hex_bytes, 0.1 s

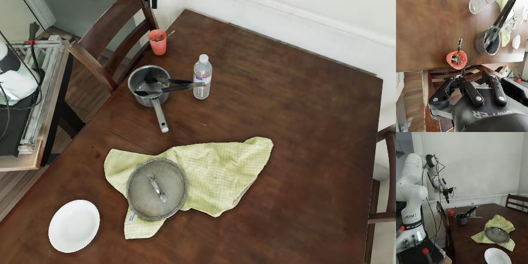R -161 512 793, -8 84 -54, -36 -53 -77, 50. Camera 705, 3 89 45, 100 -3 0

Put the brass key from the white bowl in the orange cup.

8008008008008008006E7
